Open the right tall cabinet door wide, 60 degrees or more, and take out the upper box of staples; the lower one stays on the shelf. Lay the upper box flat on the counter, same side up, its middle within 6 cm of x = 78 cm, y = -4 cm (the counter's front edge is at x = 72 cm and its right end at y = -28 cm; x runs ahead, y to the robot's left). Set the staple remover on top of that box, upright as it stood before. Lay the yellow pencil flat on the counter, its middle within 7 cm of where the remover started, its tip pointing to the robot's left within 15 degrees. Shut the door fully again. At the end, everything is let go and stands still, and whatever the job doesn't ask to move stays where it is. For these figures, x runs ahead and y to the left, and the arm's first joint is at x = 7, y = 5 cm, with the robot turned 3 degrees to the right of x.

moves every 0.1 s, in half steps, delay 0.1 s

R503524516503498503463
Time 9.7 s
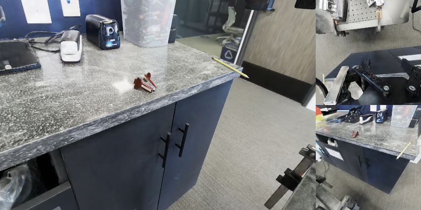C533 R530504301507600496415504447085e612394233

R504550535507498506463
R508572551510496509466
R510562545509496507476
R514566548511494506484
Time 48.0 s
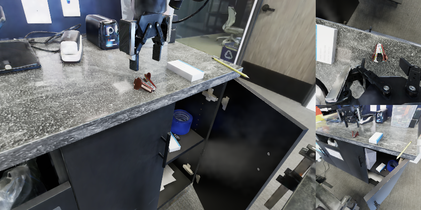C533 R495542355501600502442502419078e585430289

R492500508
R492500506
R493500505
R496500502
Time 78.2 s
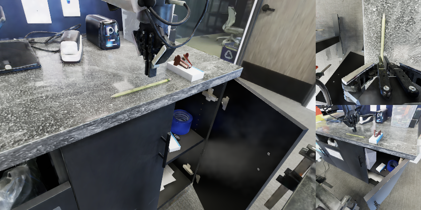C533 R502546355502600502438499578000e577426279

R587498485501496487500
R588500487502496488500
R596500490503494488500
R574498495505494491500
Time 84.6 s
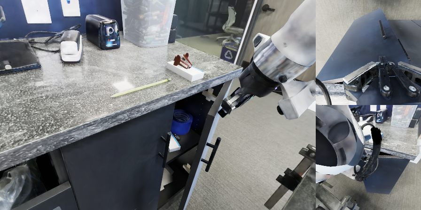C533 R549573354478592533423504437000e582428285

R467578596525494503500
R472584599524496501500
R473580596521496498500
R473568591521496498500e469598528
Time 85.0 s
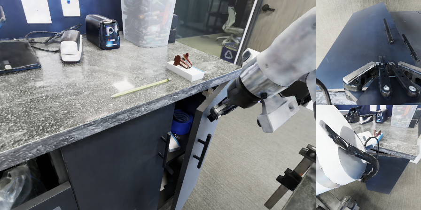C533 R546583361476589538420504440000e571440286

R467554588518496497500e483580527
R464542578516496497500
R467534570512496497500
R474528567511496495500
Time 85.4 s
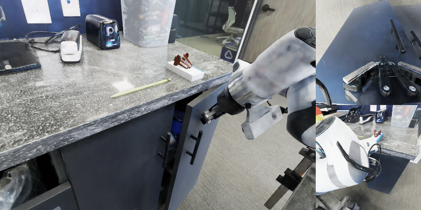C533 R543589367475587542419506442000e569448289

R482524560508494494500
R483522557508496494500
R482520555508496492500
R481518553508494492500
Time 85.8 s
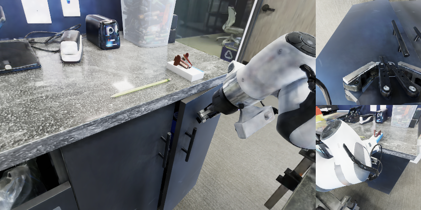C533 R542591370474586543419505442000e569451290

R479518554507494491500
R481518552507494491500
R485516547507494491500
R487516542507494491500
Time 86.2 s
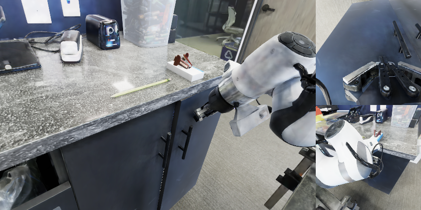C533 R540591372474586543419505442000e570452291

R492516538507494491500
R493516535507494491500e505520511
R495516535507494491500e505518511
R495514535507494491500
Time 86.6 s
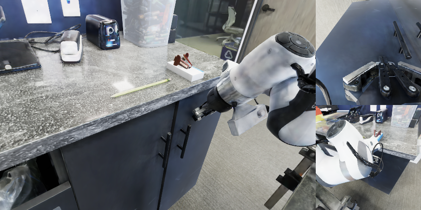C533 R539592373475586544419506442000e570452292

R494510531506496493500
R493504525505496496500
R493500518
R491496515
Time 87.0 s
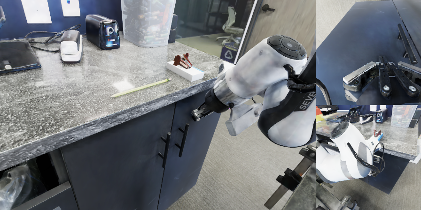C533 R540594375477587544421510440000e571454292

R490494513
R490492513
R499476487
R509462464
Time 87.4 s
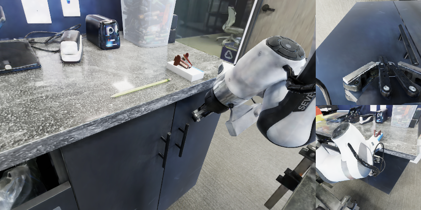C533 R540594375478587544421510440000e570454292

R513454449
R519426422496504502540
R525404399487508499540
R521376389477514497540e554328443
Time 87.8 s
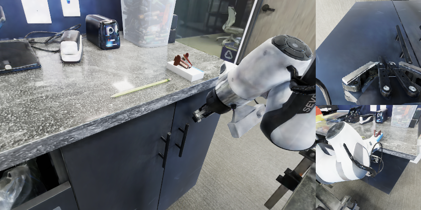C533 R540590371477587544421510440012e570448290

R521392406480512498540
R515384401472514496540
R515376396469514494540
R517366391465514493540
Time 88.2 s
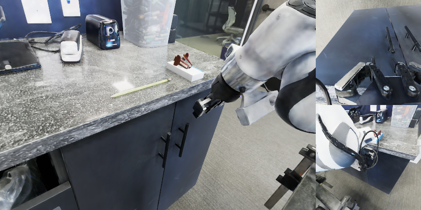C533 R539577362481591537417506444045e578432285

R520386413474512496539
R525378420478510494531
R529380419476508490523
R522372413475504487514
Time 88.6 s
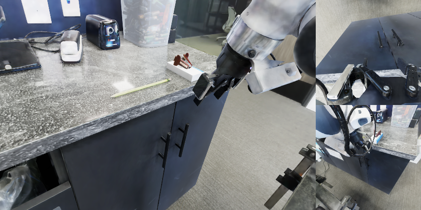C533 R538561355485595526414500449079e594416280

R522360417476502484506
R525354420478500483500
R526356422478498483500
R527360426478498483500
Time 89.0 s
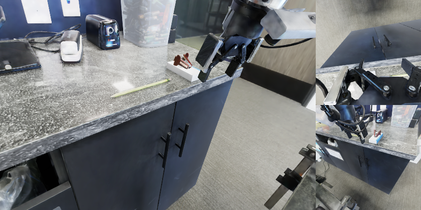C533 R537540348490599513414498450085e603406269

R528362432480500483500
R525404451486500487500
R523444467493500490500
R523482477497502493500
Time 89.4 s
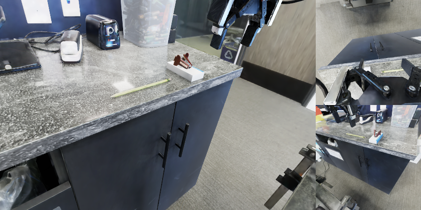C533 R537522342496600505414499448085e605400258

R523504482498502494500
R522508484
R520506485
R519506488
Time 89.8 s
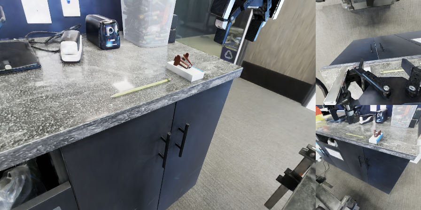C533 R538522341497600504414500448085e606399256

R515504489
R512500493
R507496497
R504494500
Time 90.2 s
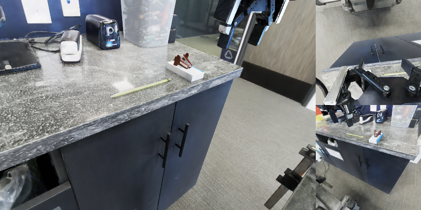C533 R540523339498600503414500449085e606399256

R501494502
hold
hold
R496502500
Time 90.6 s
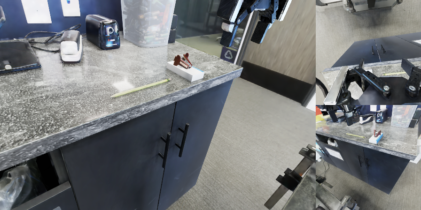C533 R541522340498600504414501449085e606398254

R496502500
R496502500
R496502500
R496502500
hold
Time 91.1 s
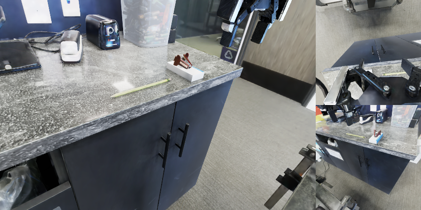C533 R540522339498600504414501449085e606398254

hold
hold
hold
hold
hold
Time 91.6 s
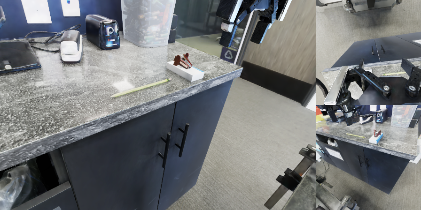C533 R540522339498600504414501449085e606398254

hold
hold
hold
hold
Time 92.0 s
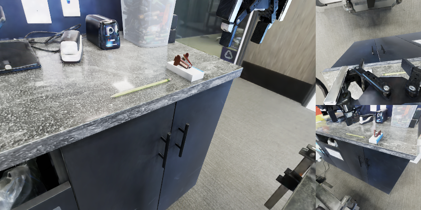C533 R540522339498600504414501449085e606398254

hold
hold
hold
hold
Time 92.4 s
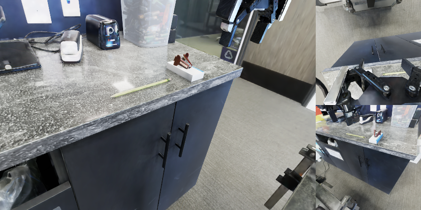C533 R540522339498600505414501449085e606398254

hold
hold
hold
hold
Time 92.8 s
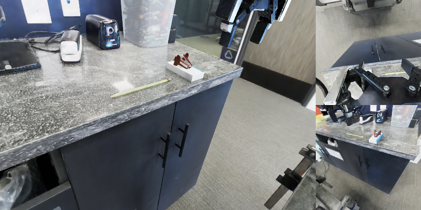C533 R540522339498600505414501449085e606398254

done
